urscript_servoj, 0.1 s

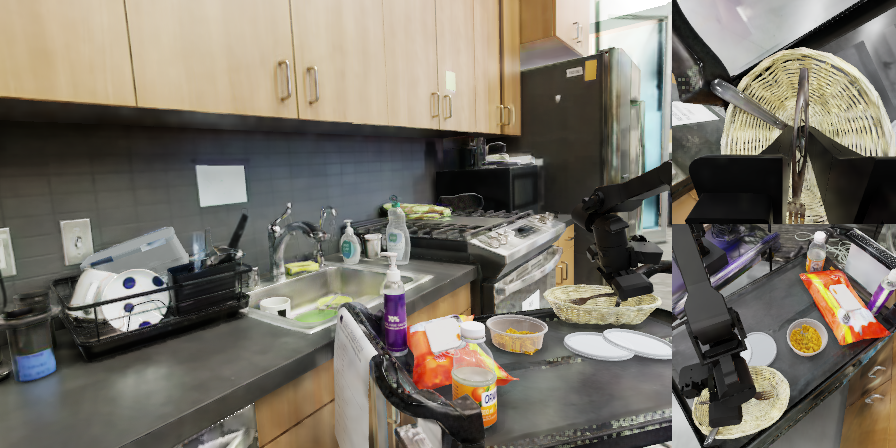R joints -26 144 126 -57 18 99, 468 -284 67, 8 -39 -92, -79 54 -30, 9. Camera -124 644 380, 92 -37 -12, -38 -92 -6
servoj([-0.4466, 2.5200, 2.2040, -1.0011, 0.3216, 1.7263])
rq_move(227)

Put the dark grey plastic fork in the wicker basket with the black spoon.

servoj([-0.4473, 2.5407, 2.1837, -0.9650, 0.3229, 1.7215])
rq_move(255)
